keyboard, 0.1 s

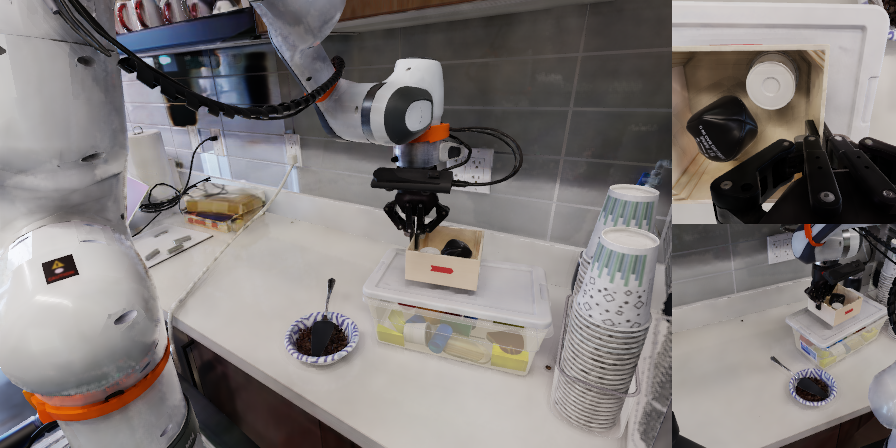R 138 350 682, 0 100 0, -92 0 39, 5. Camera 540, -3 40 92, 100 7 0

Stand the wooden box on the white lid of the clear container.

> f3 x5
